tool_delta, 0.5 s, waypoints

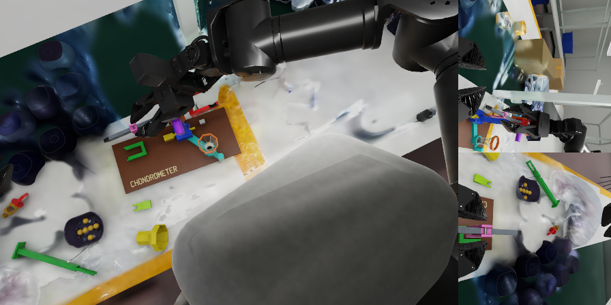R -214 674 198, -71 62 -33, -40 3 92, 27. L -448 590 96, 61 18 77, 78 0 -62, 22. Camera 873, 0 98 20, 100 0 0

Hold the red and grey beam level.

R499500472500500500541 L501499500500500500502
